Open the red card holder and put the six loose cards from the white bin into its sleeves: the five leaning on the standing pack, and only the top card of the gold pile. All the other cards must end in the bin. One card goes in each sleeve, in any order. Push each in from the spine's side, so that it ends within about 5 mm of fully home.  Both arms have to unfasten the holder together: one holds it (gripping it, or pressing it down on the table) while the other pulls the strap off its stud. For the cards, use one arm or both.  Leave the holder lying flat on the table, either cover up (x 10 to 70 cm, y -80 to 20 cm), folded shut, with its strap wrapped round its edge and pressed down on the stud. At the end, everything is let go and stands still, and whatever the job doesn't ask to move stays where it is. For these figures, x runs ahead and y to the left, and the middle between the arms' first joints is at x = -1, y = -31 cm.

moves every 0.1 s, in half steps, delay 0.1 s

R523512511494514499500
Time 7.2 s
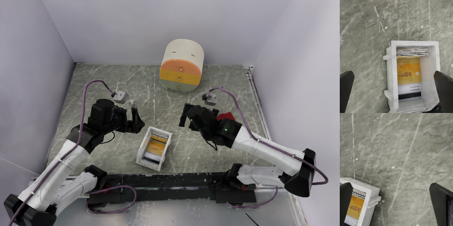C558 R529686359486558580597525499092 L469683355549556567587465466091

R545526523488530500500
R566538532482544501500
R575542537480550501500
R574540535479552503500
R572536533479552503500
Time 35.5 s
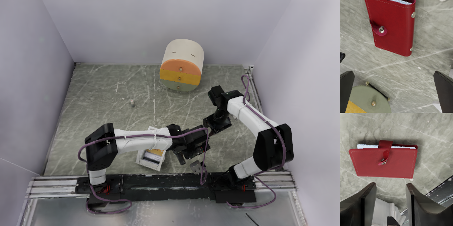C558 R551711353501600498550498413037 L532710340540589521419545462091

R476508484502512500500 L511508495507496483500
R488508488500510500500 L510510497506496487500
R497504492500510500500 L507510493506496487500
R503504492500508500500 L503510490507498483500
R505504493500508500500 L502508486509498481500
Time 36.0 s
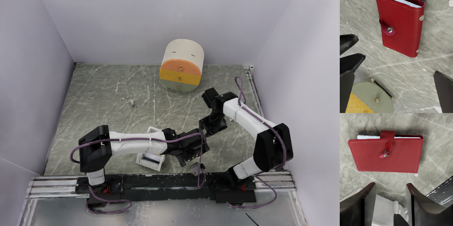C558 R547712352501600499547498412037 L532709339547584525424554464091

R505504493500506500500 L502504486509498477500
R505504493 L508500487510498475500
R505502493 L509502491507496481500
R503500496 L510506497506496487500
L512508502503496490500
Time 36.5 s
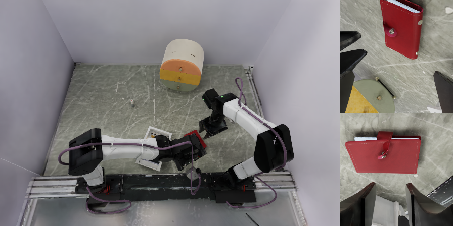C558 R547713351501600498545498411037 L531708336555578528429562467091

L508514503501496494500
L504518503
L502518500
L502518500
L502514500
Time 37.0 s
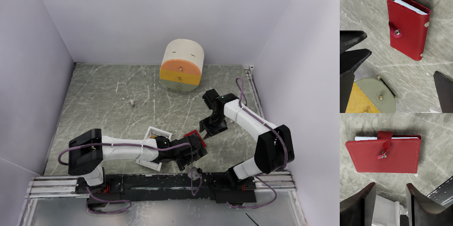C558 R547712351501600499545498411037 L532708336558576530432565467091

L502510500
L502510500
L500512498
L498512498
L498512500
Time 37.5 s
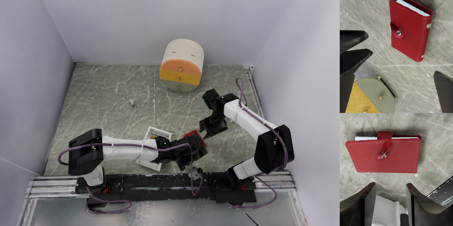C558 R547712351501600499545498411037 L533708336559575530433566466091

L498510500
L498506500
L498502500
hold
hold
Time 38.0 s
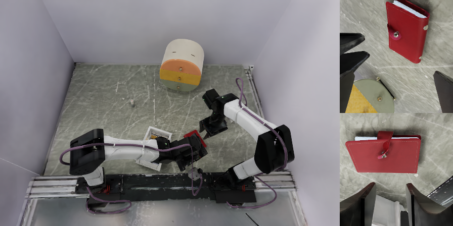C558 R547712351501600499545498411037 L533709336558576530432565466091

R488526500
R477546503502498502500
R473554504
R475554508
R480546515
R486540514
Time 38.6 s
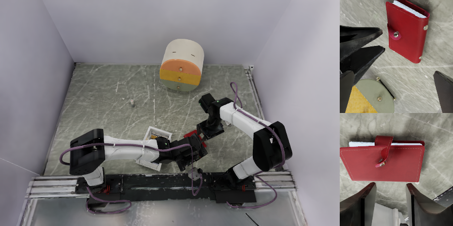C558 R544720350501600498547498412037 L533709336558576530432565466091

R488536510
R491524509
R493522507
R493520507
R495520503
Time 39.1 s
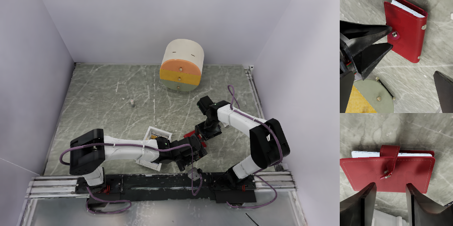C558 R543725351500600500546500411037 L533710336557576530432565466091

R496522501
R498524502
R498522502
R498516502
R496510501
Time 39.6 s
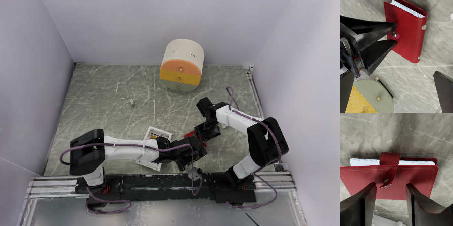C558 R543728351500600500546500411037 L533710336557576530432565466091

R498508502
R498508500
R498508500
R498506500
R498506500
R498506500
R498506500
R498506500
R498506500
R498506500
R498506500
R500502500
R500498500
R500498500498502500463
R500498500498502500463
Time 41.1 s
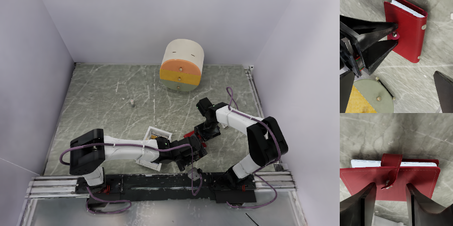C558 R543728351500600499546499411023 L533710336557576530432565466091

R497494506502500500476
R499492506502500500481
R499494506502500500481
R499494506502500500481
R499494506
R499494506
R499494506
R499494506
R499494506
R499494506
R499494506
R499494506
R499494504
